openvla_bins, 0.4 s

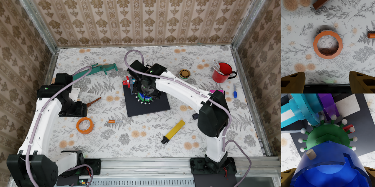R 28 -7 940, -3 20 98, 98 22 -1, 72. L -285 90 880, 2 37 93, 100 -1 -2, 51. Camera 965, -2 -50 -87

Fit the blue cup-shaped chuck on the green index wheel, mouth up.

128 128 131 130 127 128 85 128 128 128 128 128 128 139
